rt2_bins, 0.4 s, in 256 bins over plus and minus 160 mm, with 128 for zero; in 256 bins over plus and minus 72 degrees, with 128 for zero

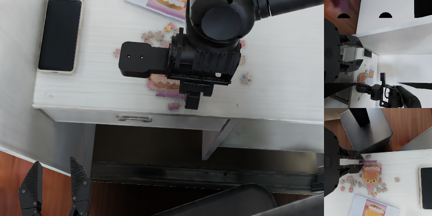R 348 -92 20, 0 -1 -100, 92 -40 0, 16. L 266 175 142, 95 -15 -26, -17 -99 -2, 50. Camera 149 33 797, 24 -7 -97, -30 -95 0

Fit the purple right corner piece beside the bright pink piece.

0 127 128 122 128 127 128 245 128 128 128 128 128 128 137
